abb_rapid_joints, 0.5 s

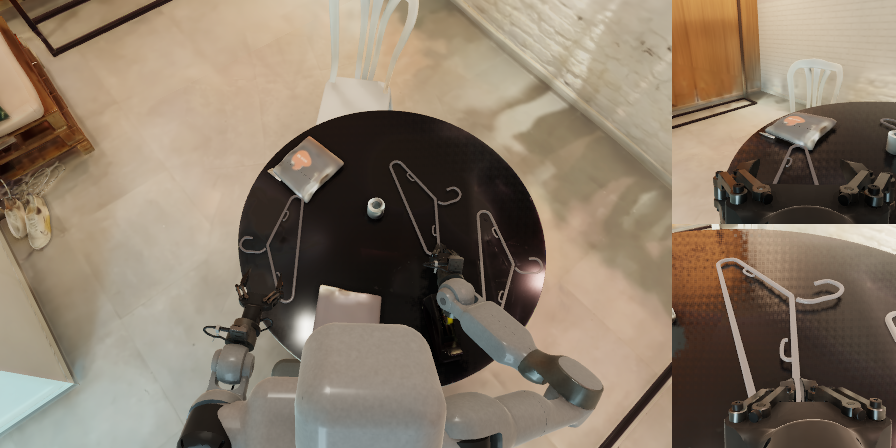R joints -38 33 -28 92 76 -8 31, 587 -323 16, 77 -1 -63, 0 -100 1, 9. L joints 98 -75 -34 -129 -10 18 1, 416 217 192, 95 -12 -27, -13 -99 -1, 89. Camera -2 -12 1389, 43 2 -90, 3 -100 -1
T_ROB_R: MoveAbsJ [-37.9,32.6,-28.4,91.5,76.0,-7.6,31.4], vmax, fine, tool0;
T_ROB_R: g_MoveTo 8.8;
T_ROB_L: MoveAbsJ [97.6,-74.9,-33.8,-129.1,-10.3,18.1,1.0], vmax, fine, tool0;
T_ROB_L: g_MoveTo 89.4;

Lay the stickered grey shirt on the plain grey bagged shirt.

T_ROB_R: MoveAbsJ [-38.2,33.3,-28.1,91.1,75.9,-7.5,31.6], vmax, fine, tool0;
T_ROB_R: g_MoveTo 28.2;
